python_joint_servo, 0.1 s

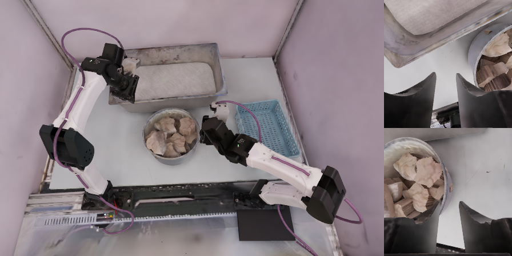R joints 52 64 46 -23 27 40, 237 -90 172, 77 25 -59, 13 -96 -25, 31. L joints -12 101 103 -69 5 7, 366 215 217, 36 -18 -91, -36 -93 4, 31. Camera -158 -29 966, 46 -1 -89, -1 -100 1
right.servo_j([0.914, 1.122, 0.804, -0.409, 0.464, 0.692])
right.gripper.move(0.031)
left.servo_j([-0.216, 1.769, 1.791, -1.200, 0.090, 0.126])
left.gripper.move(0.031)

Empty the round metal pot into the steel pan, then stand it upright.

right.servo_j([0.976, 1.218, 0.883, -0.458, 0.594, 0.786])
right.gripper.move(0.030)
left.servo_j([-0.290, 1.876, 1.883, -1.345, 0.141, 0.240])
left.gripper.move(0.030)
